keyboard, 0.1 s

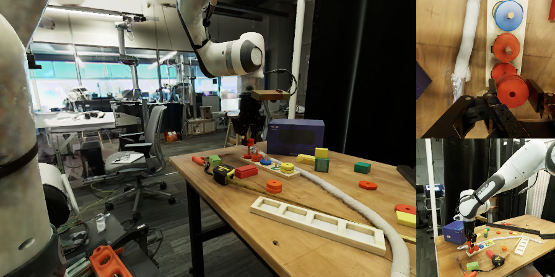R 138 173 705, 0 100 -1, -85 -1 -53, 37. Camera 246, -1 22 98, 100 3 0

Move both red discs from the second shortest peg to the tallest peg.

> f1 x37
